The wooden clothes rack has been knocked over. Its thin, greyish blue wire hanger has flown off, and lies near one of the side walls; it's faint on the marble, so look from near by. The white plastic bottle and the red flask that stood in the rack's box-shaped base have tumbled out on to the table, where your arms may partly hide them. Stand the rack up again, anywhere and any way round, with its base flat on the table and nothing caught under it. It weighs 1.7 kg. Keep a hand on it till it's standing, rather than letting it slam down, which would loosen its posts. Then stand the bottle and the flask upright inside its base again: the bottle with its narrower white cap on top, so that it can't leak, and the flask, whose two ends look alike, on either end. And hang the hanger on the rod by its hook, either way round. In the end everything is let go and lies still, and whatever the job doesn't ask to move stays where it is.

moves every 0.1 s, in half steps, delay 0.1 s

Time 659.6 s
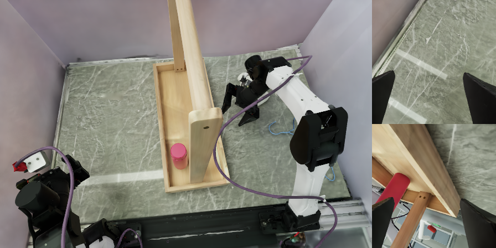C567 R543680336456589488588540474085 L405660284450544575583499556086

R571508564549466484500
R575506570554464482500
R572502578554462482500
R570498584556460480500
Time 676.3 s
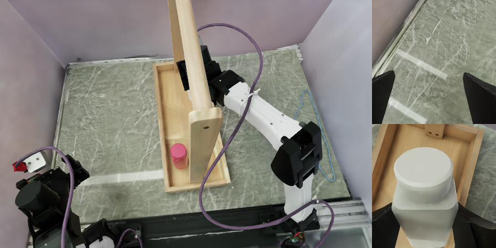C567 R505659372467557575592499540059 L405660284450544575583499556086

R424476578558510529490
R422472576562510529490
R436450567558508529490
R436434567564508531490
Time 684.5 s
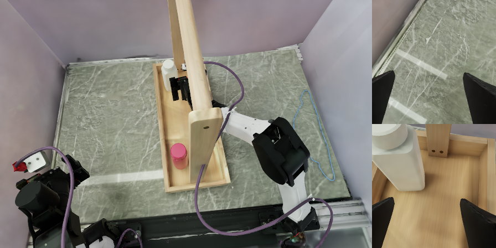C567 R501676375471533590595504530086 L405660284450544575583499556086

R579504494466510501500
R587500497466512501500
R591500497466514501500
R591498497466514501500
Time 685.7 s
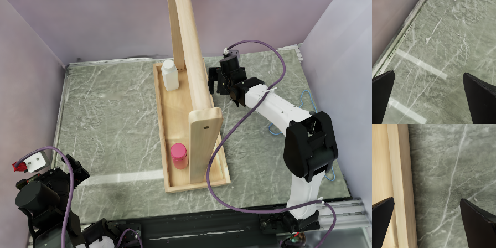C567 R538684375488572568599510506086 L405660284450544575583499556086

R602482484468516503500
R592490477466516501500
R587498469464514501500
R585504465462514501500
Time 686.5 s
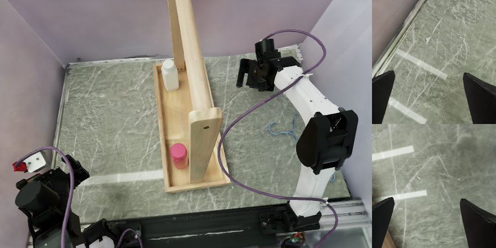C567 R566681372497588547598511486086 L405660284450544575583499556086

R588530449456512502500
R589526447456510502500
R584522449456510502500
R585522445456510502500
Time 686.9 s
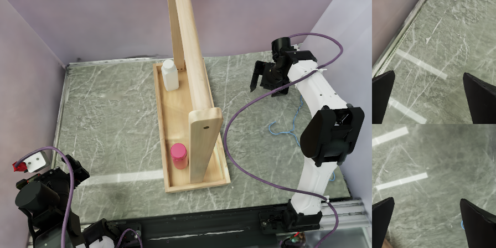C567 R580684368499595532597509476086 L405660284450544575583499556086

R587522439454510504500
R586522435454510504500
R586518433453510506500
R584518426453510508500
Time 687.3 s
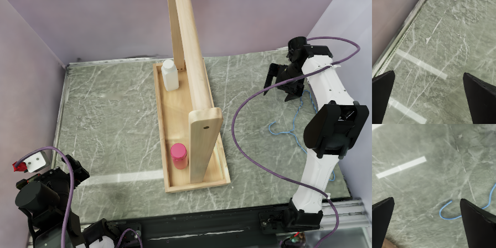C567 R594686364499599517594506467086 L405660284450544575583499556086

R578516426455508508500
R558512432461506509500
R545508437465504509500
R535504441469502510500
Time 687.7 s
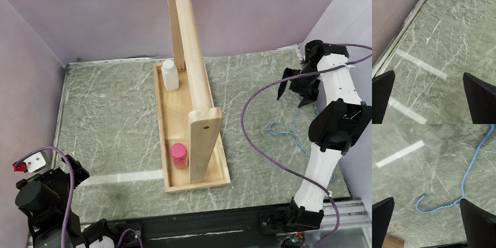C567 R607688358498600503591503460086 L405660284450544575583499556086

R530504446471502508500
R530504448473502508500
R526504454475502508500
R519504457477500508500
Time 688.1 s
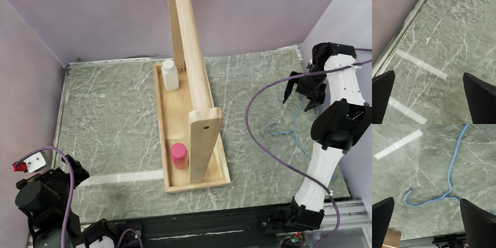C567 R612688354496600496590502457086 L405660284450544575583499556086

R515504461479500508500
R513504461481500507500
R515502463481500507500
R517502463481502507500
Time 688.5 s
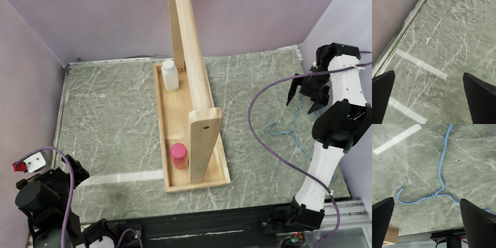C567 R614689352495600492590501456086 L405660284450544575583499556086

R511502465481500507500
R507504468483500507500
R500502470485498507500
R498500476487498507500
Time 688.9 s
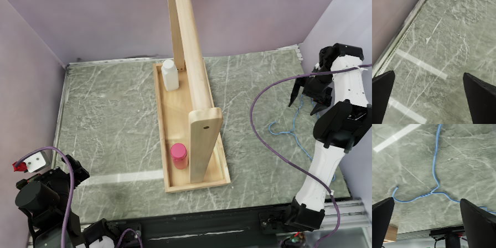C567 R616689351494599490589501455086 L405660284450544575583499556086

R498500476488498505500
R498500476488500505500
R500502478488500505500
R499502482490500503500
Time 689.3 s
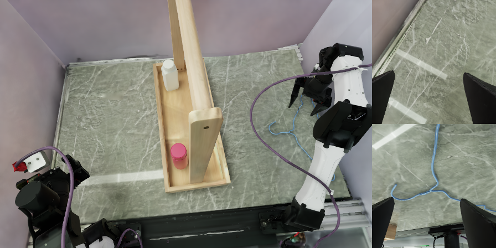C567 R616689350493599487590501456086 L405660284450544575583499556086

R501500490494500502500
R499498492
R498496496
R498496498
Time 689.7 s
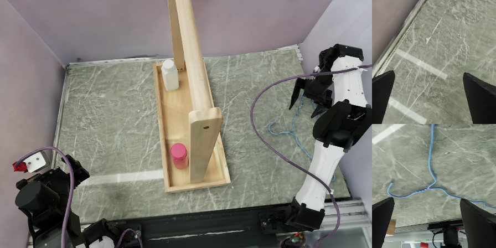C567 R616689348492598484590500456086 L405660284450544575583499556086

hold
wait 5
R498522498500500500460
R496542496500500500460
R496556496502500500460
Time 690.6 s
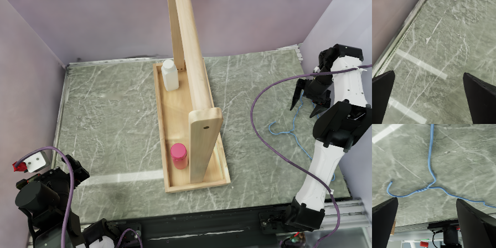C567 R616691347491598482590500456062 L405660284450544575583499556086

R501538512510500499488
R506520529518500495492
R509510535523500494500
R508512527518500495500
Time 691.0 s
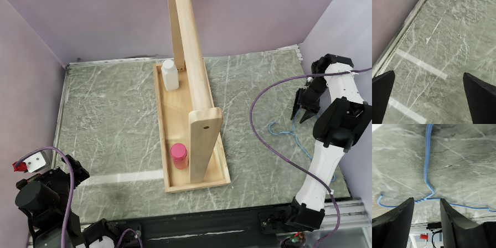C567 R615699344490597476590499456036 L405660284450544575583499556086

R506512521516500495500
R506510523516500495500
R506508523516500495500
R506506523516500495500
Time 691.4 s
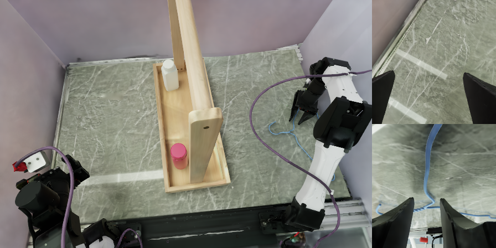C567 R615703343490597477590499456036 L405660284450544575583499556086

R506506523516500495500
R506502521514500495500
R506498523514500497500
R506498523514500497500
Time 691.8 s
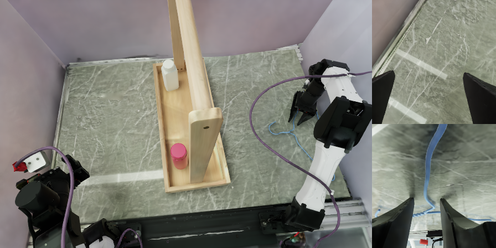C567 R615704343490597478590499456036 L405660284450544575583499556086

R506498523514500497500
R506498523514500497500
R506498523514500497500
R506498521512500497500
R507498519510500497500
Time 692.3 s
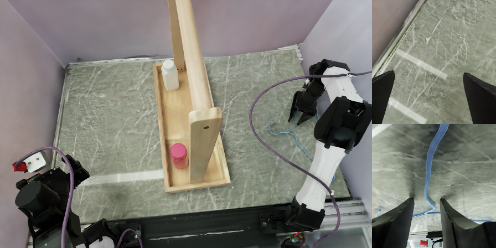C567 R615704344490597480590500456036 L405660284450544575583499556086

R505498512508500497500
R502498504
hold
hold
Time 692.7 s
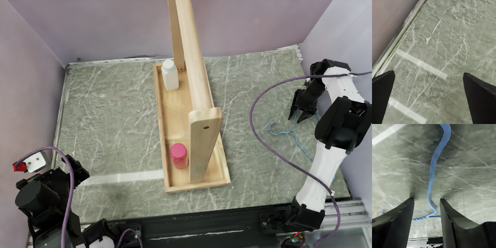C567 R615704346491598485590501456036 L405660284450544575583499556086

hold
R498500496
R498500496
R498504496
R498508496
R498508496
R498508496
R498508496
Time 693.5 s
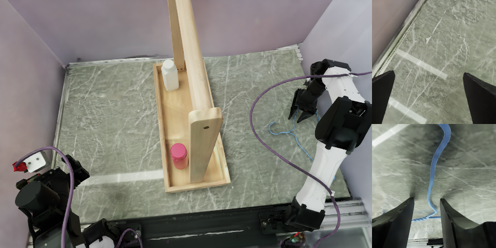C567 R616704347492599485590501456036 L405660284450544575583499556086

R498508496
R498506496
R498506496
R500506496
R498506496
R498506496
R500506496
R500506496
R500506496
R500506498
R500506498496500502464
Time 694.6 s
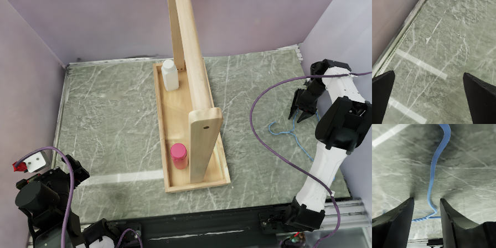C567 R616704347492599486590501456036 L405660284450544575583499556086

R500506498498500502464
R500506498498500502476
R498506500
R498506500
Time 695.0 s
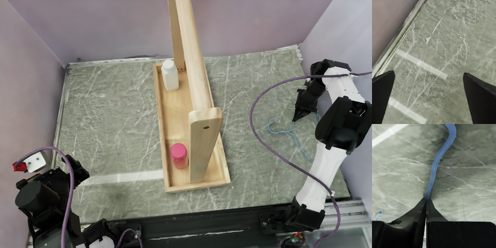C567 R616704346492599485590500456003 L405660284450544575583499556086

R498504500
R480462502502504502497
R463420505504506502497
R437386511513512507497
R418356522523518508497
R428372518524516506497
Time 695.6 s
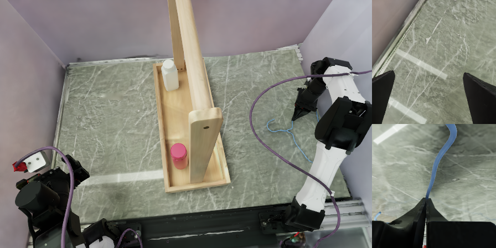C567 R613701346489598485588503453003 L405660284450544575583499556086

R418358522533520509497
R412358519537524513497
R400354518541528517497
R420382522535522513497
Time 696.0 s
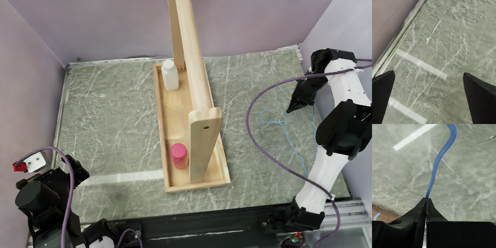C567 R602686349483599496583512446003 L405660284450544575583499556086

R414378527541522515497
R412376527543524517497
R404364524548528522497
R424378524543522515497
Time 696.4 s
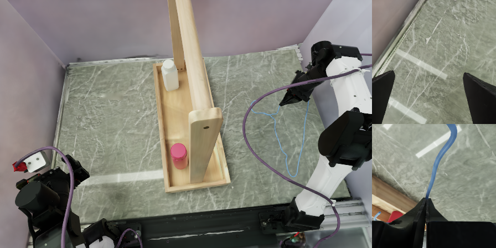C567 R590673350477597510576525440003 L405660284450544575583499556086

R422368526549520518497
R420366528551522520497
R406362527552522526497
R422380522546516522497
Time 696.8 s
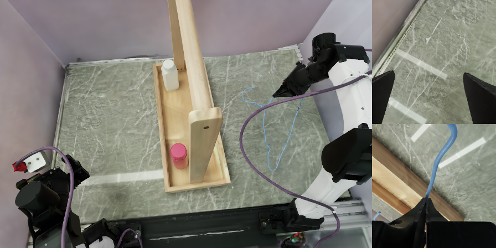C567 R580660352472592528568539438003 L405660284450544575583499556086

R418368525550516524497
R414370527552516528497
R397362530554516532497
R414380525548510526497
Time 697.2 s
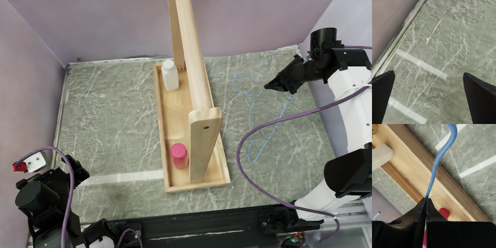C567 R568649354467584544558555440003 L405660284450544575583499556086

R407370529550510532497
R403370530551512536497
R395376530547510540497
R391374527547508540497
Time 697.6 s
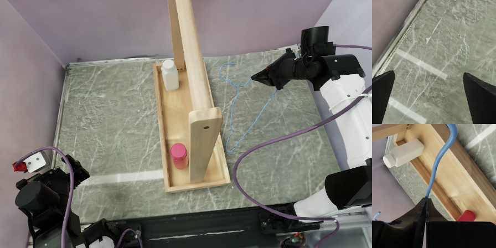C567 R555639356460572556548569446003 L405660284450544575583499556086

R397370528547506540497
R434386525542508531497
R434384521539508533497
R430382516539506535497
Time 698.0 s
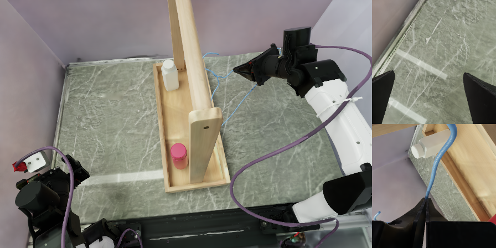C567 R541633359451561563537579452003 L405660284450544575583499556086

R417376515541506537497
R433386509538504531497
R433382509537504535497
R433382509537506537497
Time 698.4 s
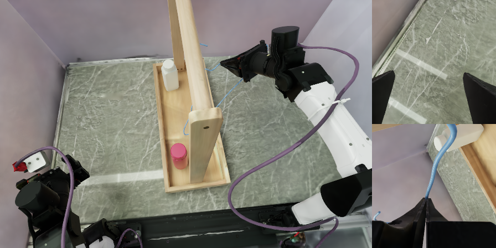C567 R530627361445550567527586458003 L405660284450544575583499556086

R423382508537504541497
R410378501537502545497
R410376499534500549497
R420384500530502549497
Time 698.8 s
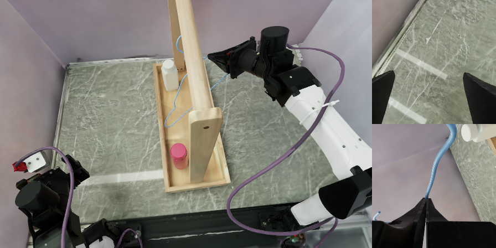C567 R519619361439536570514592465003 L405660284450544575583499556086

R422388496528502550497
R426390492526502548497
R433390487526502548497
R453398488525502540497
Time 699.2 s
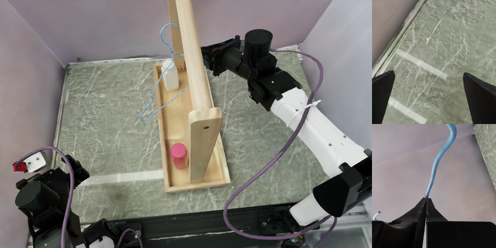C567 R506614361433523571499595468003 L405660284450544575583499556086

R449388480524500546497
R438378471524498554497
R448390474522498548497
R466402475521500538497
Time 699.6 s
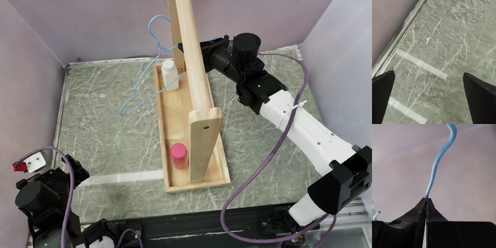C567 R497608360429511570486594471003 L405660284450544575583499556086

R495412484520502528497
R511414491520506522497
R513418491520506520497
R513424491519506518497
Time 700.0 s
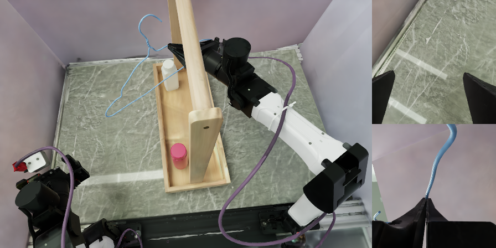C567 R492606358428506569480593471003 L405660284450544575583499556086

R513426489519504516497
R511436489517502513497
R509446487513502509497
R507454487511500507497
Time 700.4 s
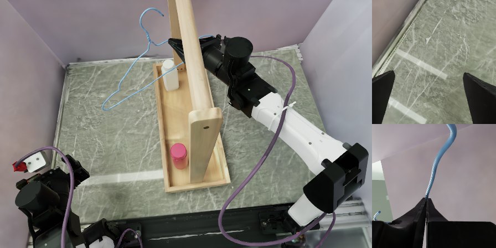C567 R493602359429500571475594475003 L405660284450544575583499556086

R505466486508500505497
R505478492
R500494496
R498506502
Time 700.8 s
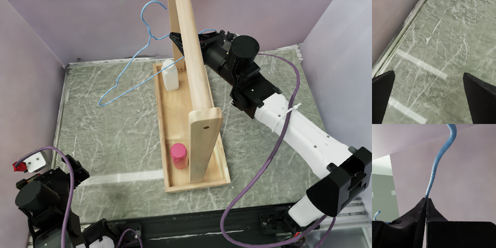C567 R495596357430494571472594480003 L405660284450544575583499556086

R498510504
R498510504
R498510504
R496508502
R496508502
R498508502
R498508504
R498508504
R498480504498500494497
R498452504501500492497
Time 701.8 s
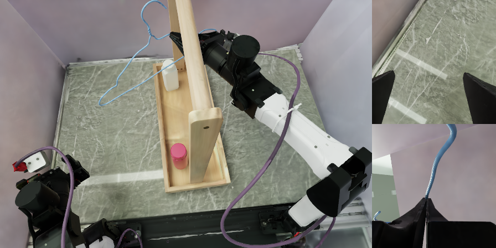C567 R495596357430494571472594480003 L405660284450544575583499556086

R498432504501502488497
R498440506501502486497
R501478516495502484497
R506510529489502483497
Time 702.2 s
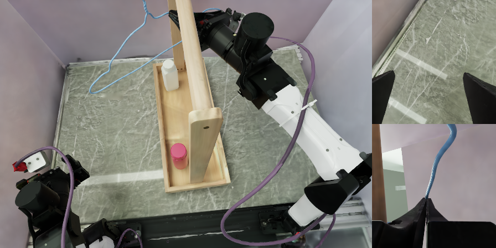C567 R496577355430489570470594486003 L405660284450544575583499556086

R507530537487502483497
R513528539487500485497
R525524542491500487497
R529518538495498490497
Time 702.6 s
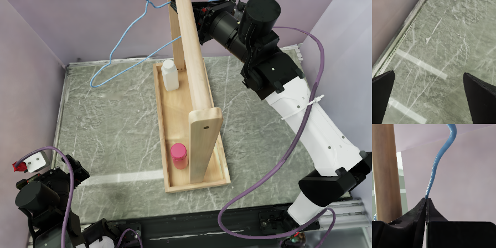C567 R498574358431493572473595483003 L405660284450544575583499556086

R531524537495498490497
R529528536497498492497
R525538534497496492497
R523546534497496492497
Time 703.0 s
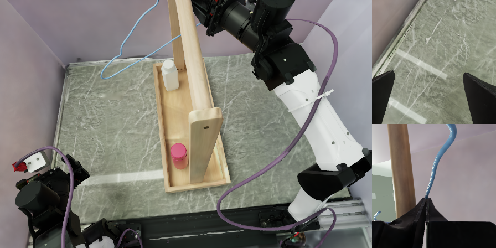C567 R504573363431494573474595483003 L405660284450544575583499556086

R518558532496496494497
R514570529496496494497
R508576525496496494497
R511554515
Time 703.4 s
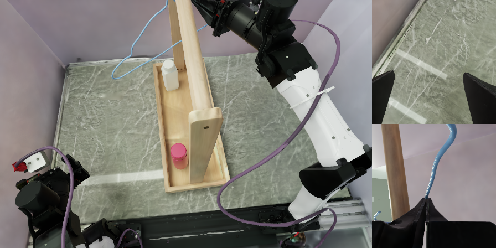C567 R507580367431499573476595479003 L405660284450544575583499556086

R514524505508496499497
R510510497510496499497
R509506493508496499497
R509508491508496499497
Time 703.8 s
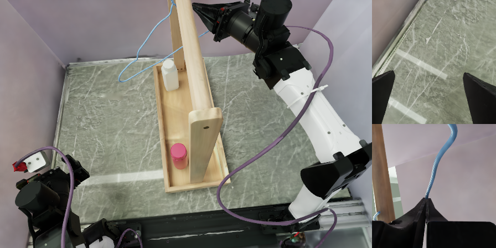C567 R508586370431500573477595478003 L405660284450544575583499556086

R509512491506496498497
R511516493506496498497
R510518495506496498497
R508516495506496498497
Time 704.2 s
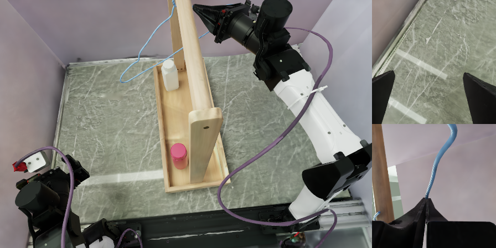C567 R509587370431499572476595479003 L405660284450544575583499556086

R506512494504498496497
R505510492
R505510492
R505510492
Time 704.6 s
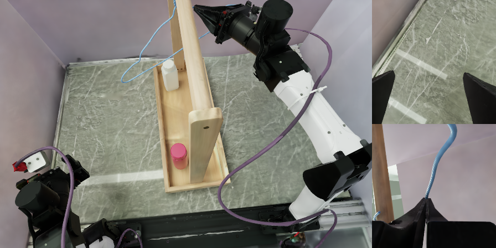C567 R510588370431498572475595480003 L405660284450544575583499556086

R505510492
R502510494
R502510498
R500510500
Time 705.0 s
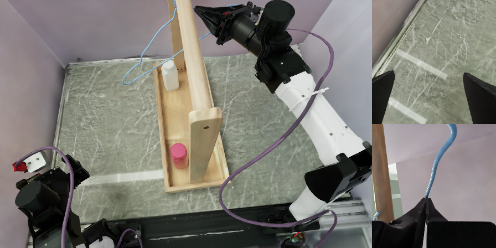C567 R510587369431497572476595481003 L405660284450544575583499556086

R500510502
R498512502
R498512502
R498510502
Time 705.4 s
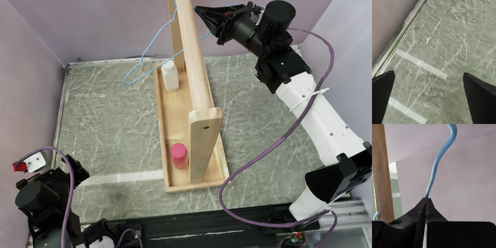C567 R510587369430496572476595482003 L405660284450544575583499556086

R498510502
R498510502
R498510502
R498510502498498498540
R498510502498498498540
R500508504498500500540
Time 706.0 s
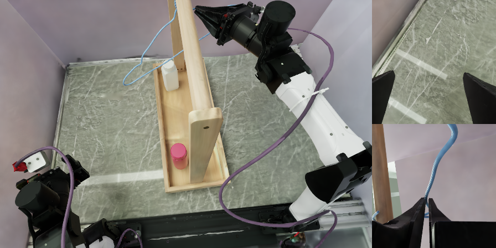C567 R510588369430498571478596482024 L405660284450544575583499556086

R502496504500502504540
R504490506500502504540
R504490504500502504530
R502490504502502504506
